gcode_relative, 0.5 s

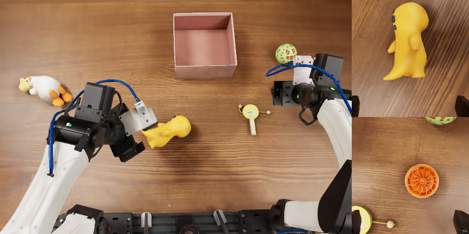R 364 -306 104, 48 4 -88, 3 -100 -2, 83. L 232 123 159, 20 -45 -87, -91 -42 1, 83. Camera 39 30 893, 30 -1 -95, -3 -100 0

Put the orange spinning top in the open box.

T1 G91 G1 X-0.1 Y0.6 Z0.2 A0.0 B0.0 C0.0 S82.0
T2 G91 G1 X0.5 Y0.2 Z0.1 A-0.1 B0.1 C0.4 S81.9
